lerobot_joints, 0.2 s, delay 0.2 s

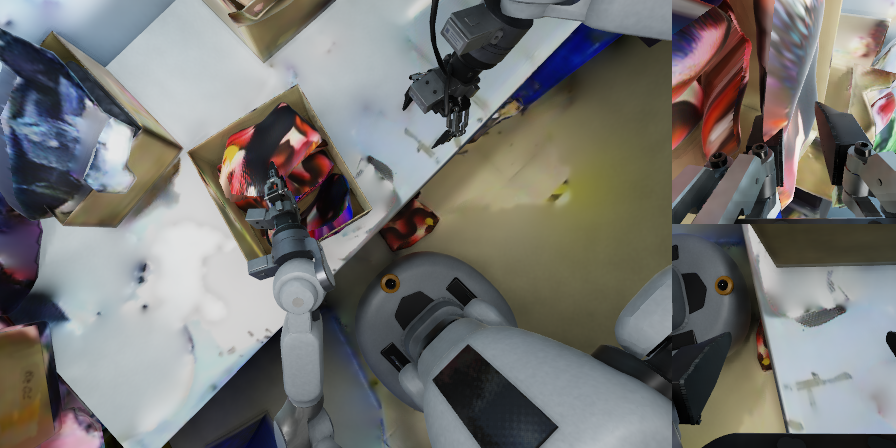R joints -100 -34 55 96 62 -20 -65, 426 -259 297, -5 44 -90, 97 -20 -15, 98. L joints 38 -68 8 -109 -120 -24 -52, 592 0 218, 79 -38 -48, 49 -6 87, 22. Camera 372 -6 926, 5 -1 -100, -69 -72 -3
{"right_j1.pos": -99.7, "right_j2.pos": -33.7, "right_j3.pos": 54.8, "right_j4.pos": 95.8, "right_j5.pos": 62.2, "right_j6.pos": -19.8, "right_j7.pos": -65.1, "right_grip.pos": 99, "left_j1.pos": 37.6, "left_j2.pos": -68.1, "left_j3.pos": 8.3, "left_j4.pos": -108.9, "left_j5.pos": -119.8, "left_j6.pos": -24.4, "left_j7.pos": -51.7, "left_grip.pos": 22}

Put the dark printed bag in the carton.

{"right_j1.pos": -99.7, "right_j2.pos": -33.7, "right_j3.pos": 54.8, "right_j4.pos": 95.8, "right_j5.pos": 62.2, "right_j6.pos": -19.8, "right_j7.pos": -65.1, "right_grip.pos": 99, "left_j1.pos": 39.5, "left_j2.pos": -70.1, "left_j3.pos": 10.4, "left_j4.pos": -104.1, "left_j5.pos": -117.9, "left_j6.pos": -23.9, "left_j7.pos": -45.9, "left_grip.pos": 0}
